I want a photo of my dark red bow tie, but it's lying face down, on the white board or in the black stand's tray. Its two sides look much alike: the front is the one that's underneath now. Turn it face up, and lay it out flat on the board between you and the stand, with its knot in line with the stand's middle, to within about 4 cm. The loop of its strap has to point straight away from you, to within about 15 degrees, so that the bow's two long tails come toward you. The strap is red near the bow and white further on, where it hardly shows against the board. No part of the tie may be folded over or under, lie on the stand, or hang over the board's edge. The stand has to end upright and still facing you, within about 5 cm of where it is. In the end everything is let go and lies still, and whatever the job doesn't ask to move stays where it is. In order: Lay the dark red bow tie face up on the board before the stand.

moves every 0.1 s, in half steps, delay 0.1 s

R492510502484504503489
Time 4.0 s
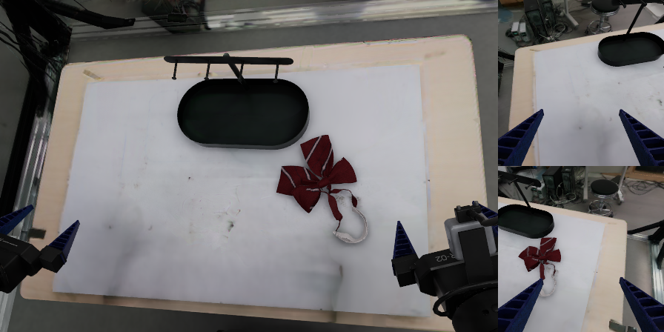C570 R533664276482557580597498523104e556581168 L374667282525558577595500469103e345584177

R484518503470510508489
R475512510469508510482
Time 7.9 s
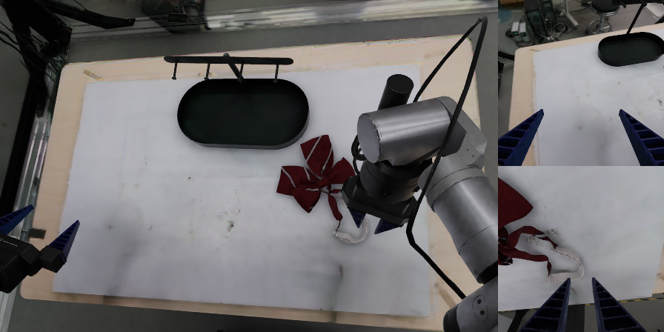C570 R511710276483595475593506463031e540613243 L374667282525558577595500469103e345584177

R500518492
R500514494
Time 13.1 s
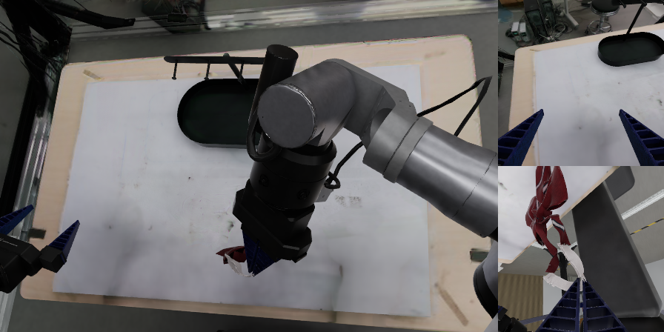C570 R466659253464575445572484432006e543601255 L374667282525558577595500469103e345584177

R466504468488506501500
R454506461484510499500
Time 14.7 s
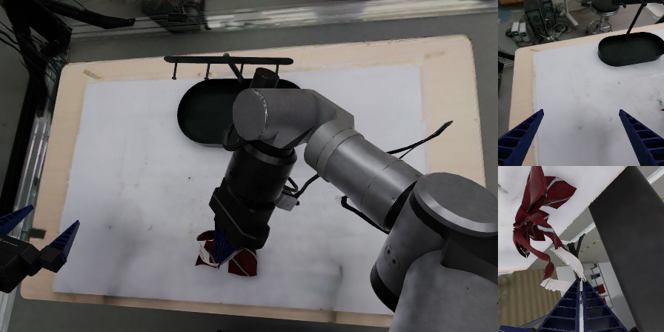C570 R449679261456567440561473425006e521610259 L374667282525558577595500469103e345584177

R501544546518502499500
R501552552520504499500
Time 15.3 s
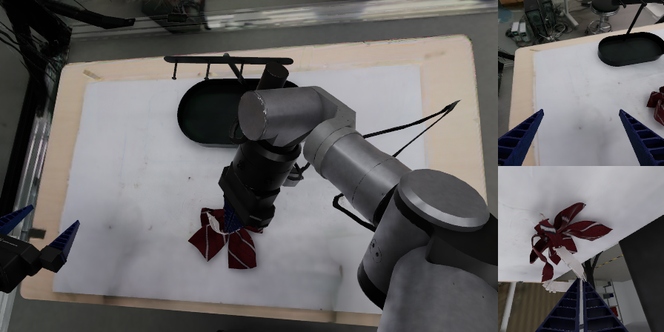C570 R449693275455580460557491418006e519610260 L374667282525558577595500469103e345584177

R503544546526504498500
R502538540522504499500
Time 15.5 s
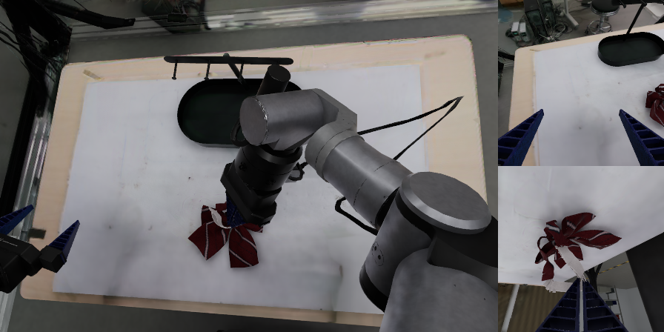C570 R449697281455584469556499417006e519611259 L374667282525558577595500469103e345584177

R504538540522504499540
R503542552526504498540
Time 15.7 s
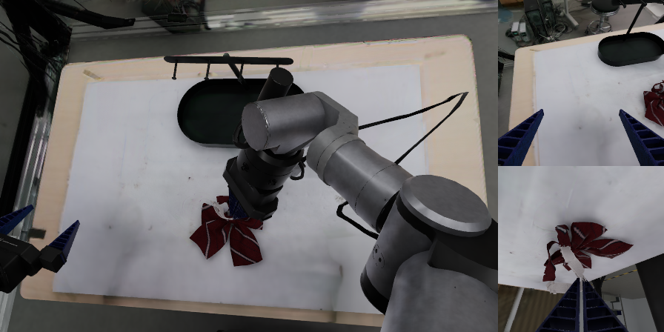C570 R449701285455586476555506417017e519612258 L374667282525558577595500469103e345584177

R503540546522504497540
R502498538510502497523
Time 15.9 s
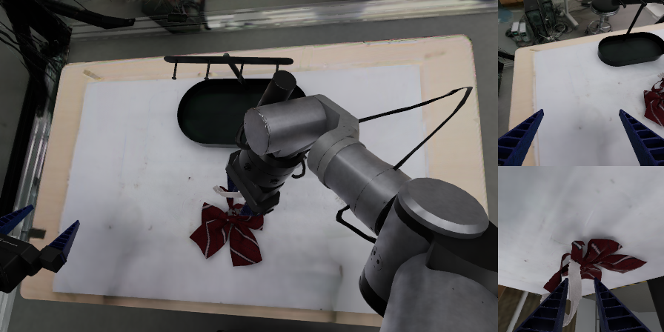C570 R449704289455588483554512417042e518612258 L374667282525558577595500469103e345584177

R504462534502500500511
R502430538
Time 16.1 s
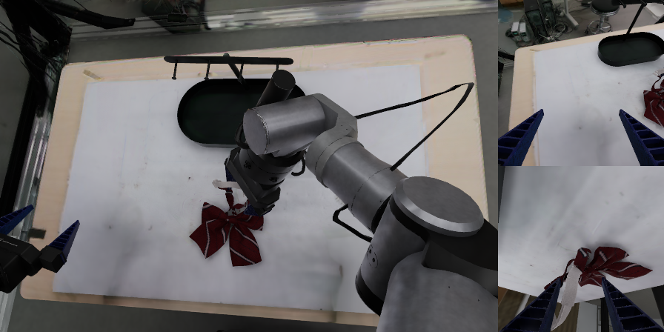C570 R450702293456588485554513417058e519610260 L374667282525558577595500469103e345584177

R500416532
R503404522504500500500
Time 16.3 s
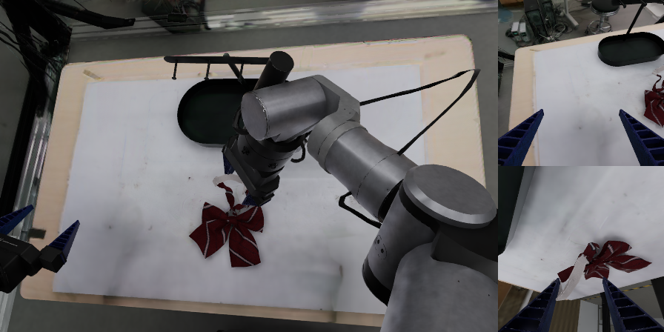C570 R450694297456588485553513416059e522607262 L374667282525558577595500469103e345584177

R509396515508500498500
R532416506522502495500
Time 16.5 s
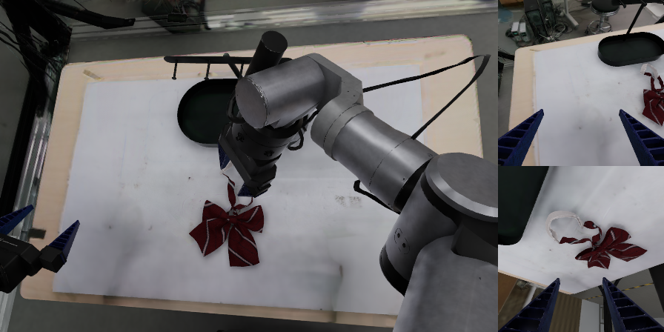C570 R451686298456589487552513416059e526605262 L374667282525558577595500469103e345584177

R550436501532504492500e592484463
R557458489530504492500e583492451
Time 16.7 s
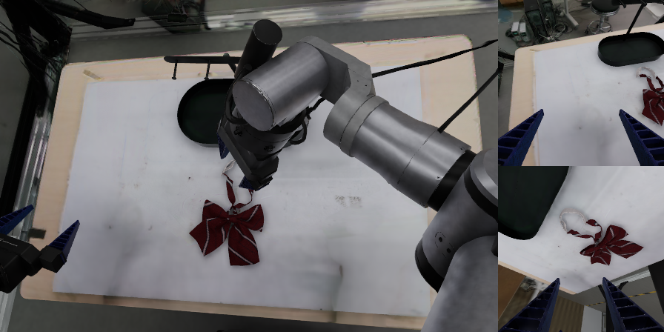C570 R456678299459591496551519416059e534602261 L374667282525558577595500469103e345584177

R541466488526502494500
R536476492522502495500
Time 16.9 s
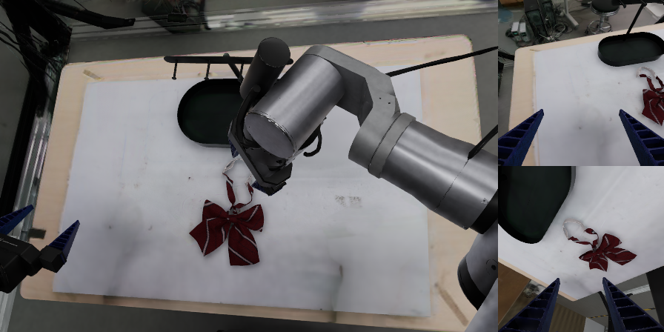C570 R462674298462592506551526418059e542601256 L374667282525558577595500469103e345584177

R518486493512500497500
R516490495510502497500
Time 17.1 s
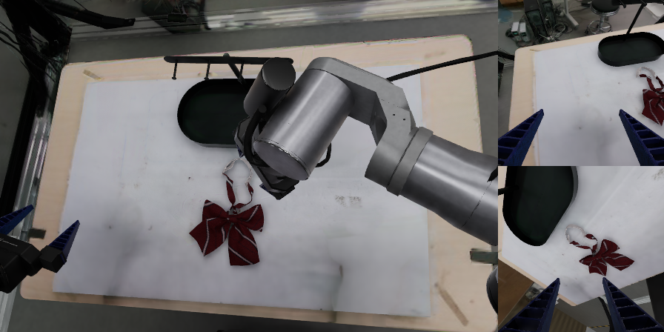C570 R465672298463592512551531420059e546600254 L374667282525558577595500469103e345584177

R518490499512502497500
R520490497510502497500
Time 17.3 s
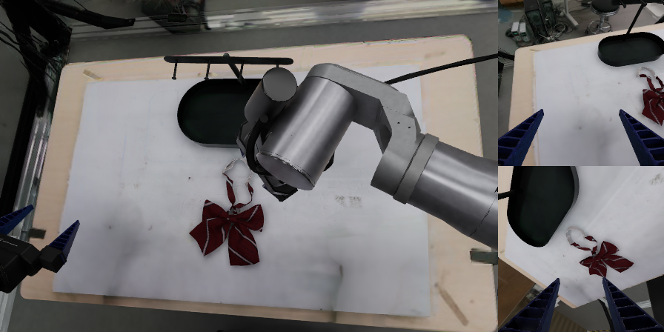C570 R467671297465592517551534421059e549599252 L374667282525558577595500469103e345584177

R514490499508502498500
R512492499506502498500
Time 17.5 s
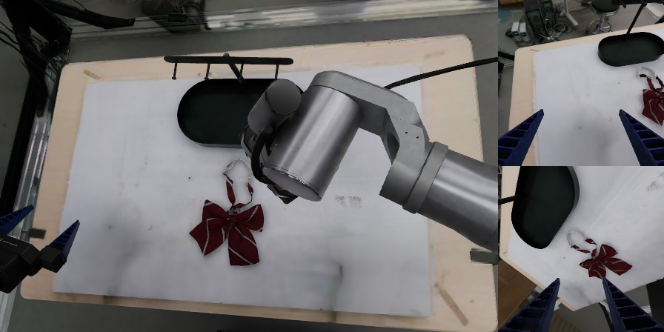C570 R468670297466592519550535421059e550599251 L374667282525558577595500469103e345584177

R510494499506502500500
R512496501506502500500
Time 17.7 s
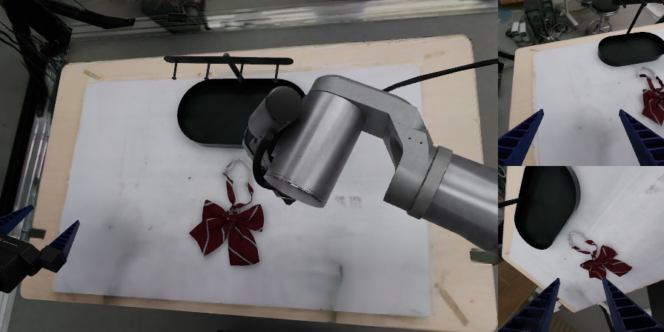C570 R469669297466592522550537422059e551598249 L374667282525558577595500469103e345584177

R510494499506500498500
R510494501
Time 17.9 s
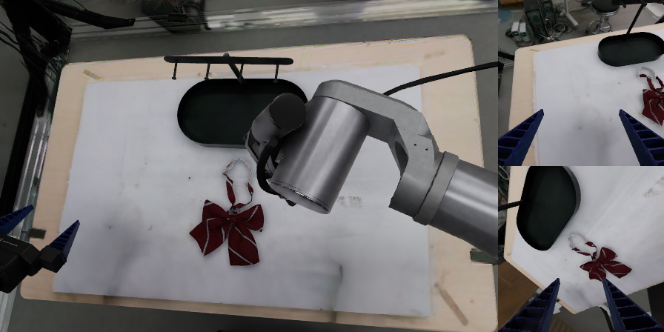C570 R470669297467591524550538422059e552598248 L374667282525558577595500469103e345584177

R508496500504502498500
R506498500
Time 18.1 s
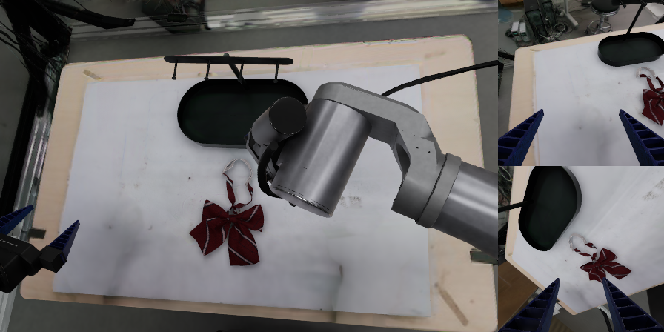C570 R471668297468591525550539423059e553598248 L374667282525558577595500469103e345584177

hold
hold
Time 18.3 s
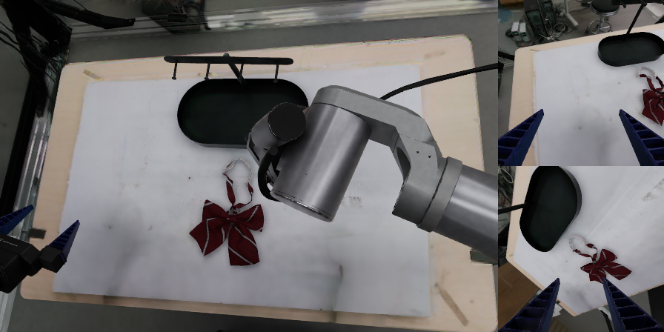C570 R471668297468591525550539423059e553598248 L374667282525558577595500469103e345584177

hold
hold
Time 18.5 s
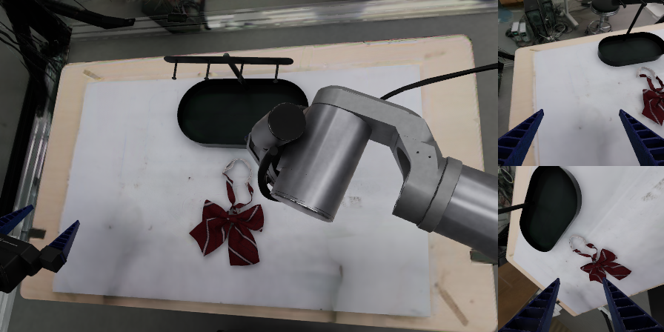C570 R471668297468591525550539423059e553598248 L374667282525558577595500469103e345584177

hold
hold
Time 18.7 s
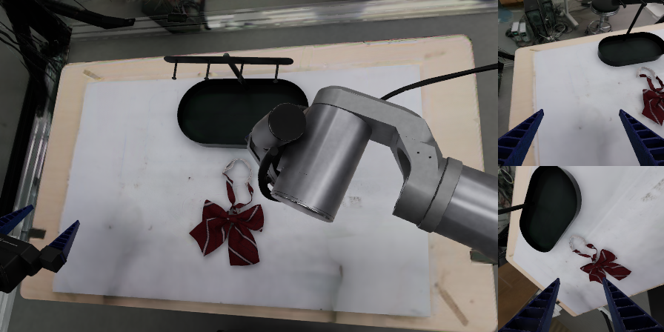C570 R471668297468591525550539423059e553598248 L374667282525558577595500469103e345584177

hold
hold
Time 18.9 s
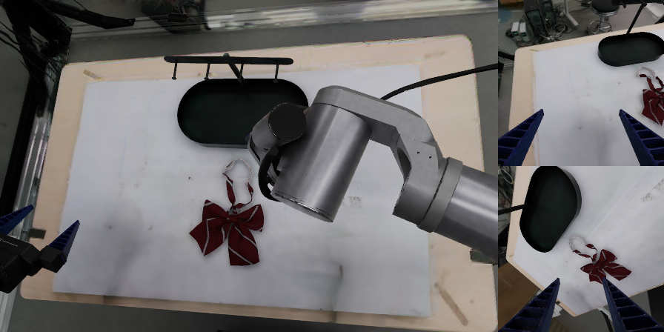C570 R471668297468591525550539423059e553598248 L374667282525558577595500469103e345584177

hold
hold
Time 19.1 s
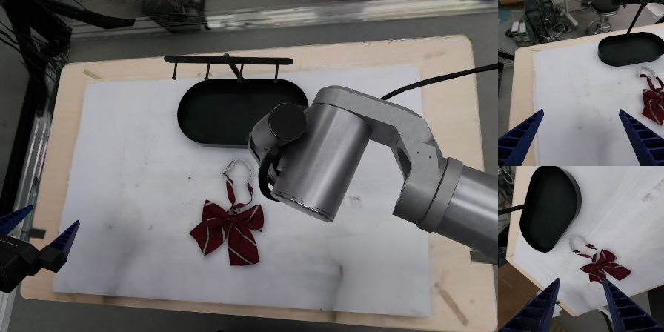C570 R471668297468591525550539423059e553598248 L374667282525558577595500469103e345584177

hold
hold
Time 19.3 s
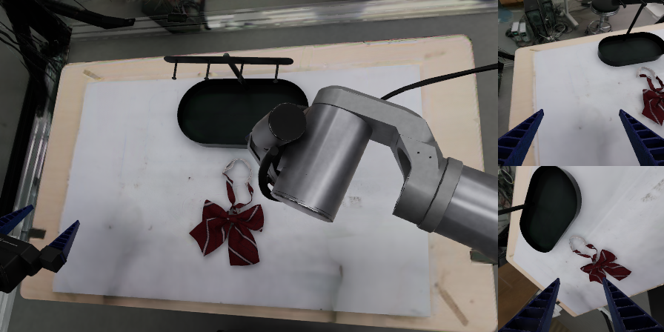C570 R471668297468591525550539423059e553598248 L374667282525558577595500469103e345584177

hold
hold
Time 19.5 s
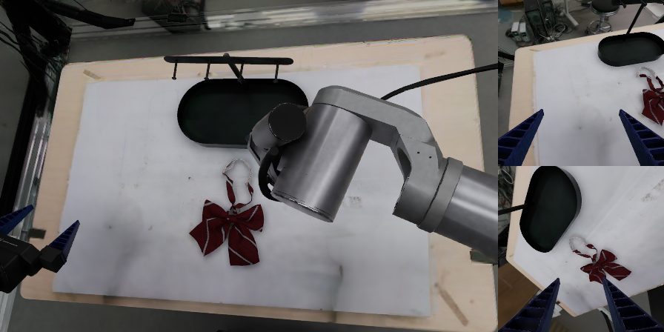C570 R471668297468591525550539423059e553598248 L374667282525558577595500469103e345584177

done
